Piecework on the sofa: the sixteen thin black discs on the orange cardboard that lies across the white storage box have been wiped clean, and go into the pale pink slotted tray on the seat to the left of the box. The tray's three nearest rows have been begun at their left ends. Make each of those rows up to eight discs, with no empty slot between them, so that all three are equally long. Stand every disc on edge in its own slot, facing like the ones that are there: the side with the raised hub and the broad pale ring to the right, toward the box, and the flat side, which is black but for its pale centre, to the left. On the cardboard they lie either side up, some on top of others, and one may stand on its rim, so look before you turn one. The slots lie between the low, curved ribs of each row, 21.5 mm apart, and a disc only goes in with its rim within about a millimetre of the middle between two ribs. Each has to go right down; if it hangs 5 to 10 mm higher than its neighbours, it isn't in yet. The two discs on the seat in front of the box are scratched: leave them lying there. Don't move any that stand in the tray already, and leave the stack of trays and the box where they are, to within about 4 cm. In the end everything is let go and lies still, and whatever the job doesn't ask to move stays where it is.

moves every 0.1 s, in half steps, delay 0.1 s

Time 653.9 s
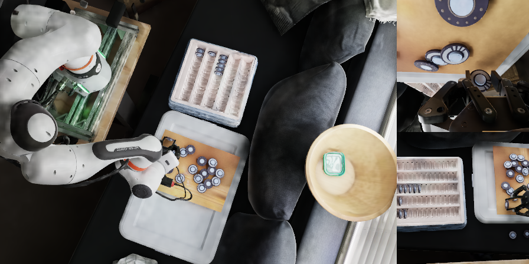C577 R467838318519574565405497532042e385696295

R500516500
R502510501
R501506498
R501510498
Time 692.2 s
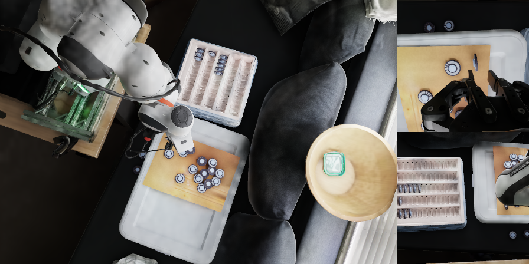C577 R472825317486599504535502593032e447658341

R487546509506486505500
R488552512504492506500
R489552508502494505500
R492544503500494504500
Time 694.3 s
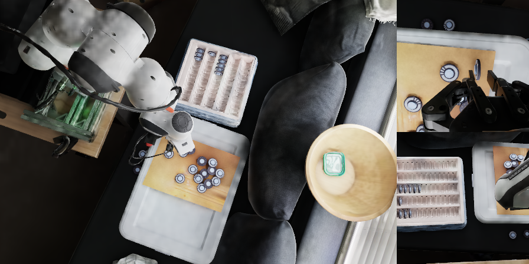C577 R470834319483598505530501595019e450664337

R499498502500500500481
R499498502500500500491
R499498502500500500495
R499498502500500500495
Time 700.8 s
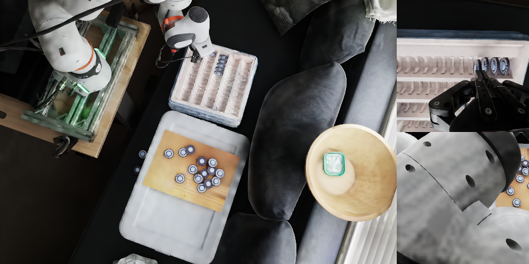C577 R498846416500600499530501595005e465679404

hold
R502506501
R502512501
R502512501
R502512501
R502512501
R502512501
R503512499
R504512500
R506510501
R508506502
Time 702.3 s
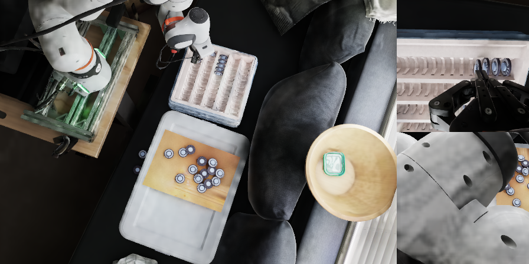C577 R498848416500600499530501595005e465680404

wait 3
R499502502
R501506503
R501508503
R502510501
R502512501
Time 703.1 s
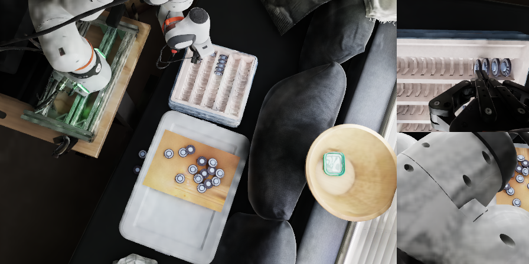C577 R498849416499600500530501595005e466681404

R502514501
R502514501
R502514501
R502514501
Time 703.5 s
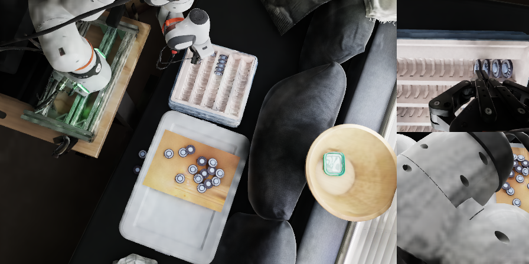C577 R498850416499600499530501595005e466683405

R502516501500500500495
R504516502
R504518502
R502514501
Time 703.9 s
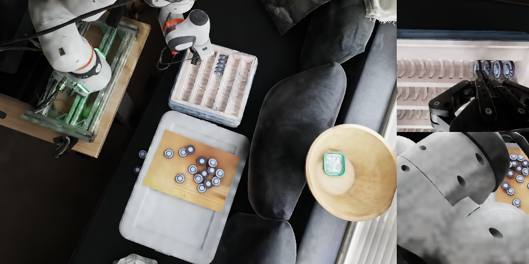C577 R498852416499600499530501595006e467684405

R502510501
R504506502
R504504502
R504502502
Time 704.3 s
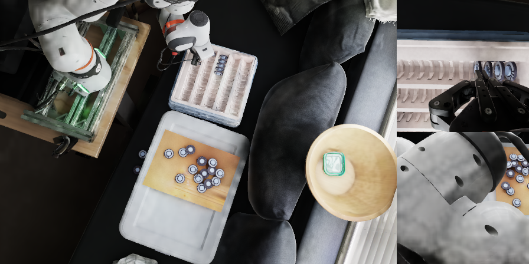C577 R498853416499600499530501595006e467685405

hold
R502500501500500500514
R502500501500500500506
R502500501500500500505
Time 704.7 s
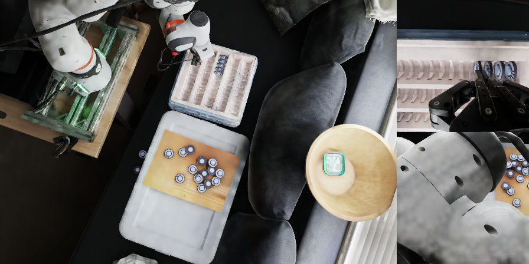C577 R498854416499600499530501595010e467686405

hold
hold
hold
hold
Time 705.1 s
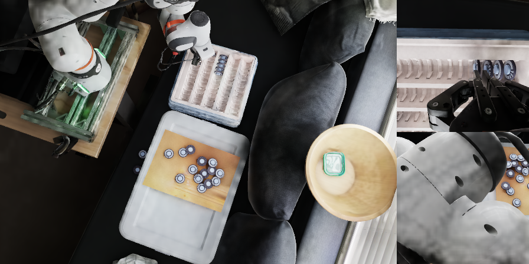C577 R498854416499600500530501595011e467685405

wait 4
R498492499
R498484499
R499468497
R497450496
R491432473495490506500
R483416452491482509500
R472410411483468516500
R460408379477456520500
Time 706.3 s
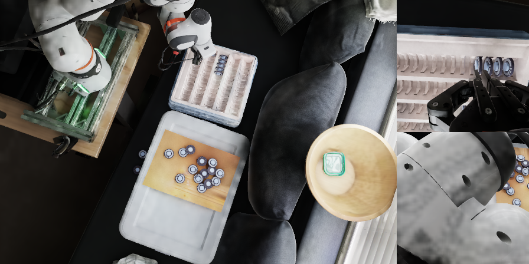C577 R498848414498600498525503597011e466681404

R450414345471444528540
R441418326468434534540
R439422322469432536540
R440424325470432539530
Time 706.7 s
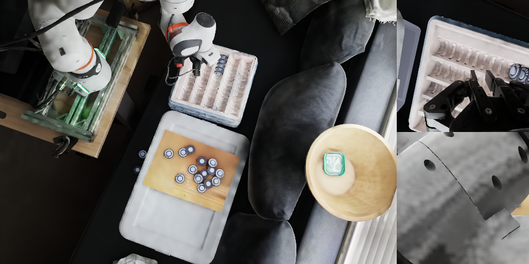C577 R492838387486597480492519598033e462671400

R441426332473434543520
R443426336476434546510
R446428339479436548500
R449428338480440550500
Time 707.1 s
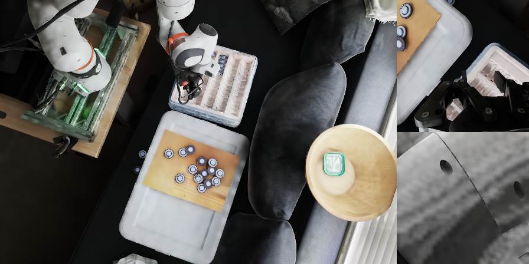C577 R485832364476590463459525588053e460667397

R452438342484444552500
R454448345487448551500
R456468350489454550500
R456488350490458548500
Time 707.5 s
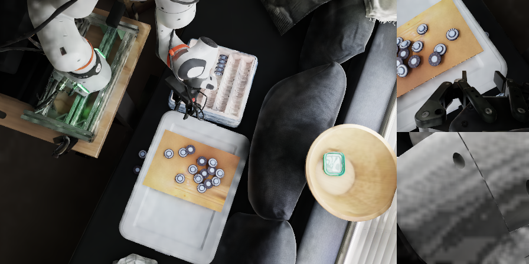C577 R478824339467578447431518570053e461667394

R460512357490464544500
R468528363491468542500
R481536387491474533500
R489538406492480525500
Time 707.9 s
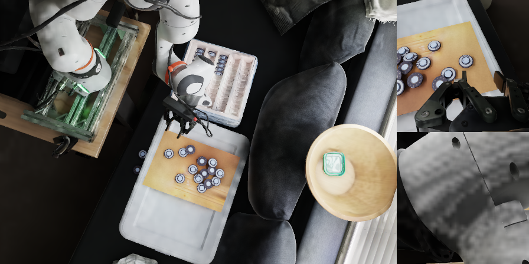C577 R470825319460568439417502556053e466673391

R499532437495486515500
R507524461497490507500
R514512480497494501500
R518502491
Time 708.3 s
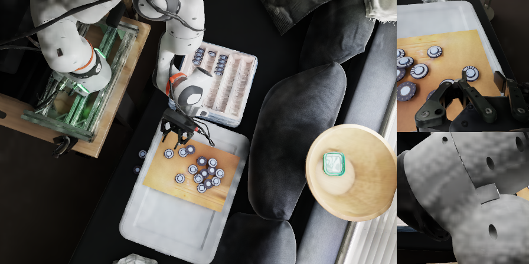C577 R467831310458563435414496551053e470682390

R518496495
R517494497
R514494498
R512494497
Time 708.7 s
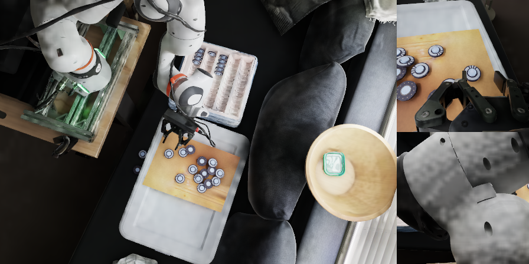C577 R468831310458563434414496551053e471683390

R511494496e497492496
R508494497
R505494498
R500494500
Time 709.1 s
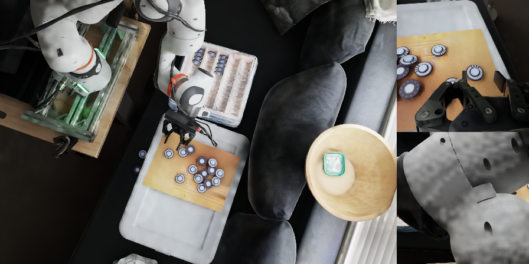C577 R469831310459563434413496549053e471683390

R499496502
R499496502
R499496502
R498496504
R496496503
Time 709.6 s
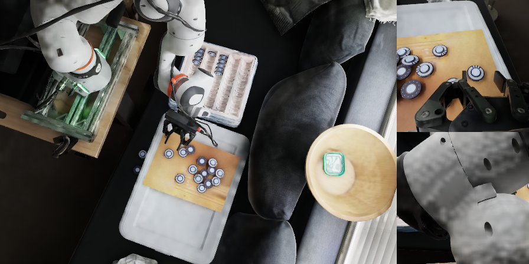C577 R470831309460563433413497549053e471683390

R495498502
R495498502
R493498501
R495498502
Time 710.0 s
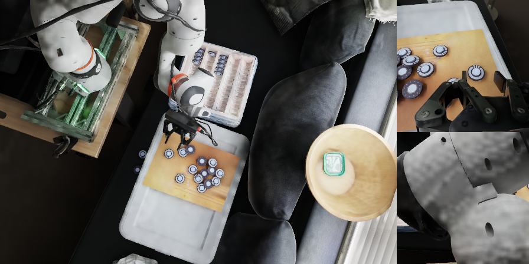C577 R470831309460563433413497550053e471683390

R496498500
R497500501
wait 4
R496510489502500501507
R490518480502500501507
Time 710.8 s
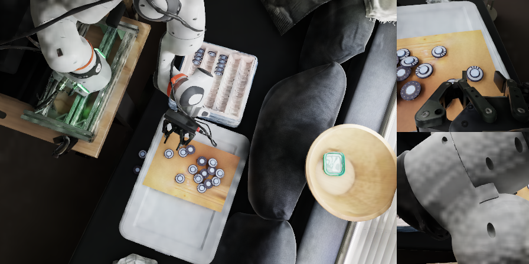C577 R469830309460563434413497550053e471682390

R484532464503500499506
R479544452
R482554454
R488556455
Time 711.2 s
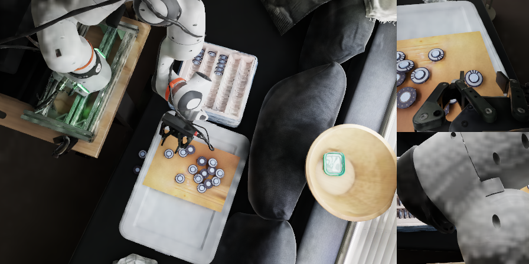C577 R466832306458564435414496551060e472684387

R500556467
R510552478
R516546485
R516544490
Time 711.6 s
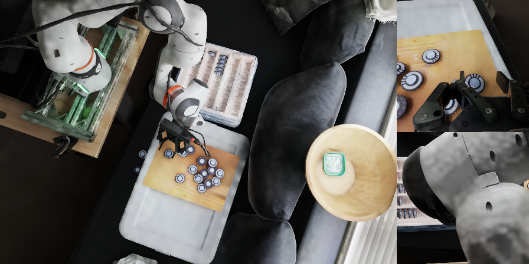C577 R464837302458564435414496551060e474689385

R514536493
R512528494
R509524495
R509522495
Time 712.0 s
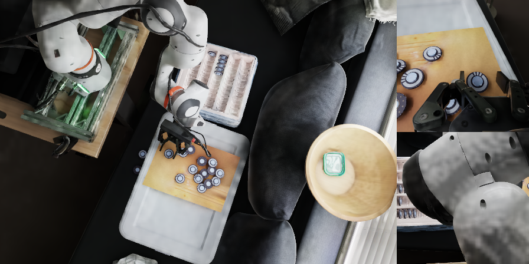C577 R464839302458563435414496551060e474692385

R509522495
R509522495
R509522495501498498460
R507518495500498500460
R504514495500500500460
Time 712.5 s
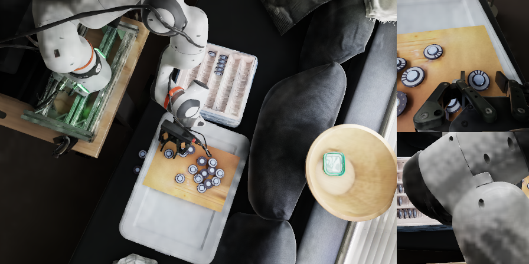C577 R465840302459564435414496550053e475692385

R502508496500500500460
R498506499500500500460
R498506499500500500460
R498506499500500500460
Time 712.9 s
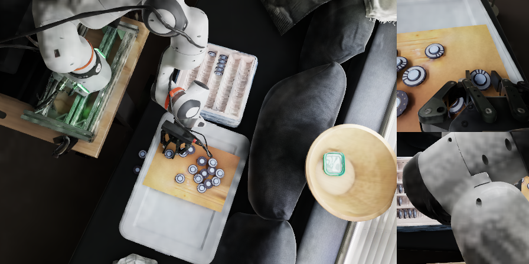C577 R466841302459564434413497550042e475693385

R498506499
R498506499
R498506499
R498506499
R498490499503500499490
R497474501508500497490
R496452503516500494490
R495430506524500492490
R492424516541498489490
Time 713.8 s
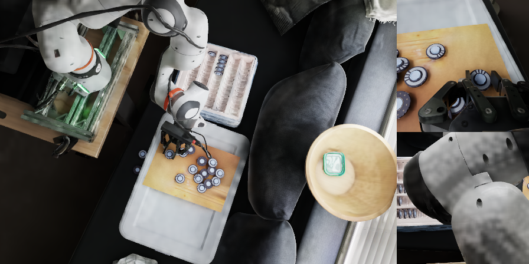C577 R466840301461566436413498550042e474691384

R490426526557498483490
R488442534574496475490
R488454539585496470490
R486466542583496471490
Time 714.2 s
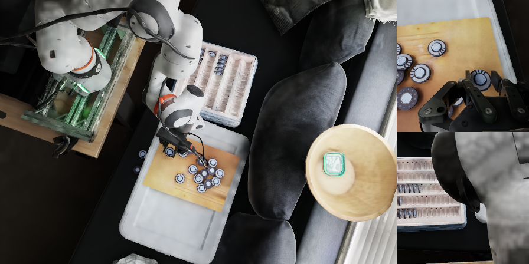C577 R466835303469583454413493548042e469679370

R496466536568494473490
R503468535559492473490
R508466530547490476490
R507472537548490479490
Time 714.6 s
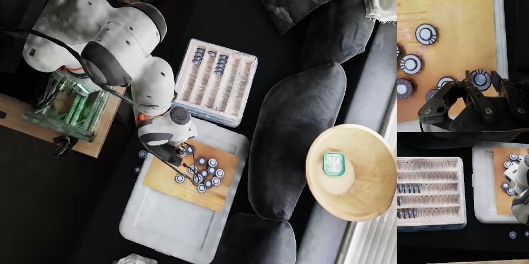C577 R465835306481597486412489545042e454668339

R506472534543490480490
R498476532545490480490
R495474524540488481490
R491478529548488479490
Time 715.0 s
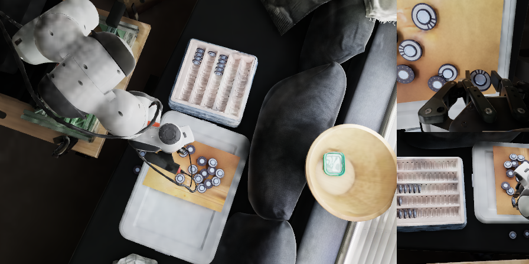C577 R467833309492599508410490542042e434666320

R493484528540488481490
R497490539552488474490
R502496543565486467490
R508498544574486460490
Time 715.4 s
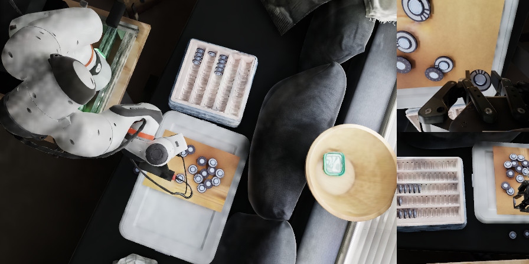C577 R465830312501596529408489538042e412669308

R514512536566490459490
R520524532557492461490
R525536532538492472490
R527540533525490481490
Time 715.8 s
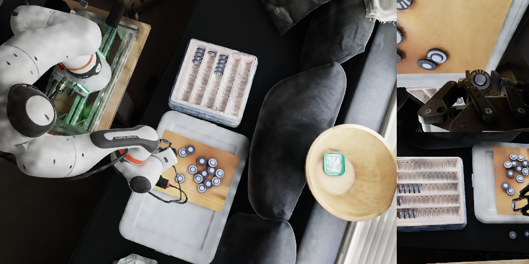C577 R464832314515582556407493535042e389683299

R525532527511490490490
R516522523504488495490
R505508518501488498490
R498502514500488500490
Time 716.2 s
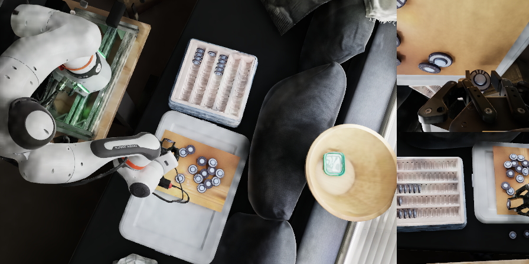C577 R467837316520577561407496536042e385693296

R494500513500488500490
R491500514500488500490
R491498514500488500490
R491498514500490500490
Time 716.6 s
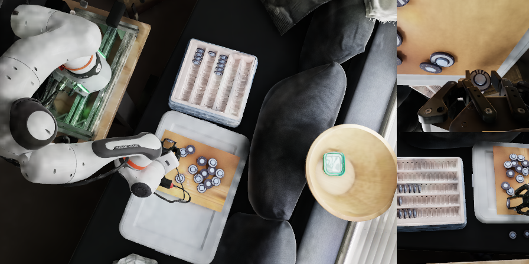C577 R468837316519577561406497534042e386694296

R490498511500492500490
R490496506
R490494502
R492494498
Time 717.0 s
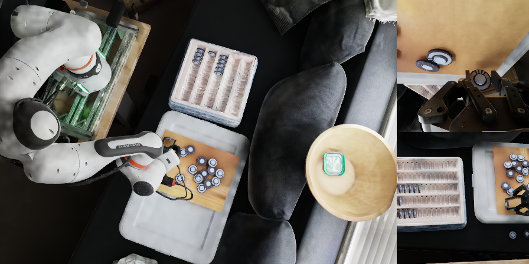C577 R468838318518577562405497531042e388693296

R494494499
R497496501
R498498504
R500498504
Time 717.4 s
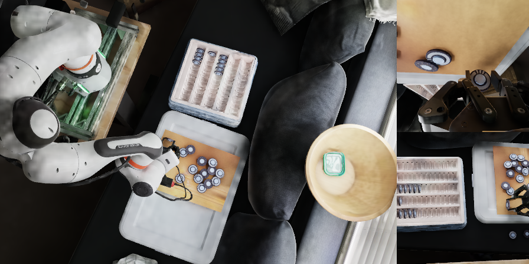C577 R467837317517577562405497530042e388692296

hold
hold
hold
hold
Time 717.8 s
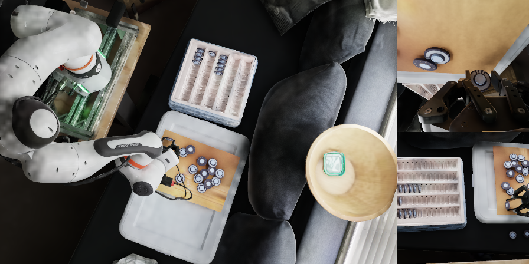C577 R467837318517577562405497530041e388692296

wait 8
R504508497
R504512497
R504518497
R505524498
R507524499
R510522498
R512520499
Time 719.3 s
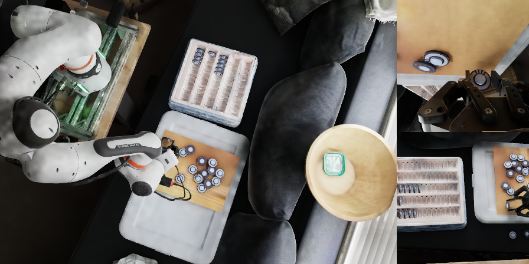C577 R466838317517577561405497531041e388692296

R512518499
R509516500502498501514
R509516500502498501514
R509516500502500501514
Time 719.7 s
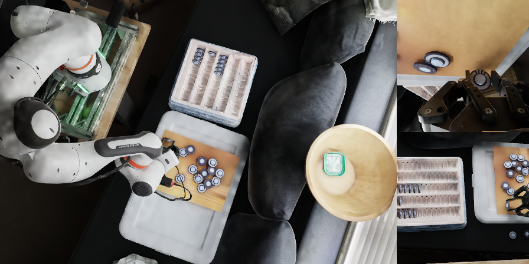C577 R467839317517577561405497531046e388693296

R506512501502500501508
R502506501
hold
R496498500
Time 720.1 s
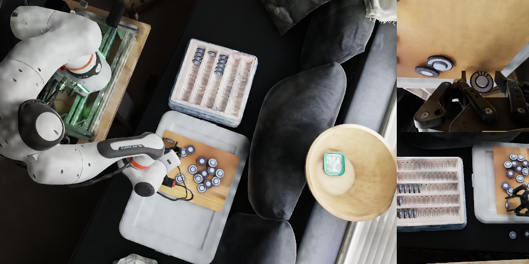C577 R468840317517577562405497531055e389695295

R496496500
R496494500
R496494500
R496496500
R496476498
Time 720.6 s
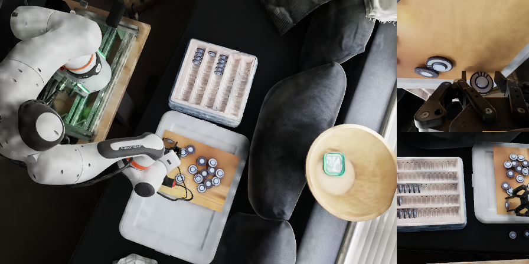C577 R468841317517577562405496531055e389695295

R495456496
R495426493
R492402494
R490398497496512509500
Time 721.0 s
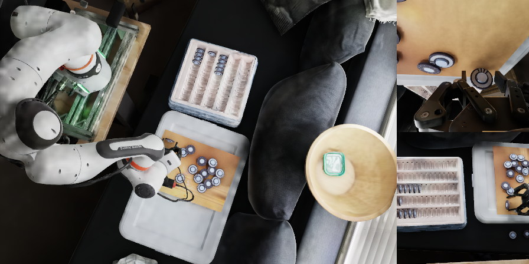C577 R468837316517577562405497530055e389692296

R488406503493520519500
R489432510489536537500
R494454513483550550500
R498476513477562558500
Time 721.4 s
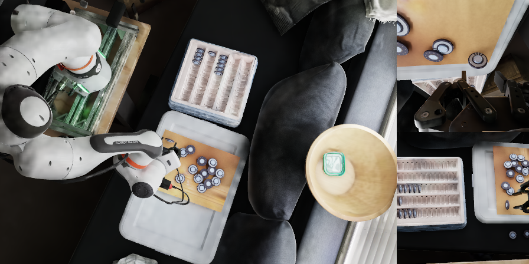C577 R468826315516579559409488541055e389681300

R501490512472568562500
R498494508470570563500
R496492503467572560500
R496488498465574554500
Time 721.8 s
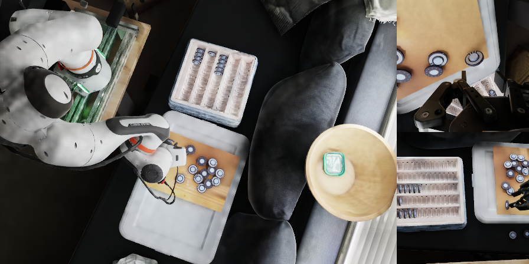C577 R469826317507588547435469569055e404671305

R495484496463576549500
R495484496461578545477
R495484496460578543477
R498484499458580537480
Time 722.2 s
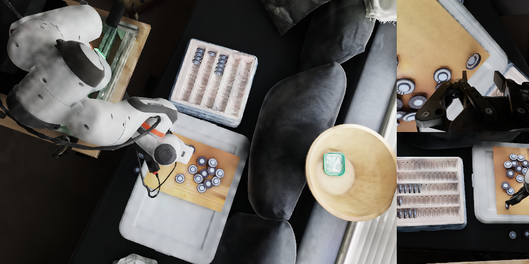C577 R470826317495596529479471593042e426662318

R500484500458580533490
R499486502458576527500
R499490502460572523500
R495502502468556516500
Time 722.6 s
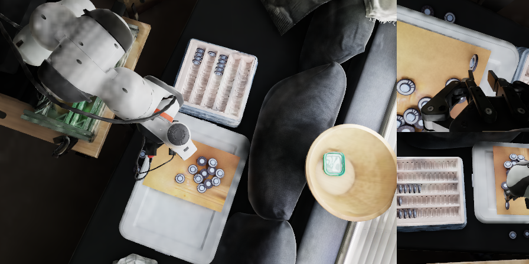C577 R471826317487598514514487598032e439659331

R491514500475542510500
R487526500488524503500
R481538498494512499500
R480542495499506497500
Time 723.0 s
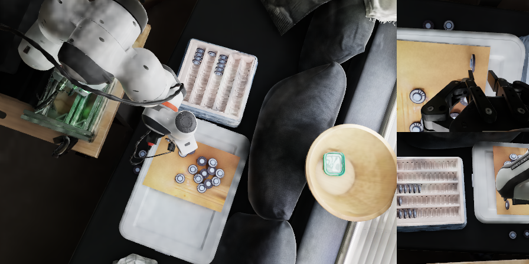C577 R472827318482598506531500595032e447659340

R482544496
R488536497
R495528496
R498518495
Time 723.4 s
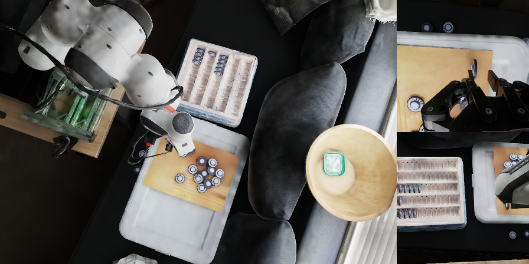C577 R469832319482598506532500595032e449662338

R499512493
R499510493
R499508493
R498508495
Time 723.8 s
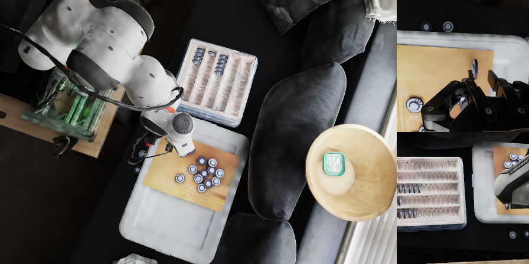C577 R470832318483598506532500595032e450663337

R497506496
R498504499
hold
hold
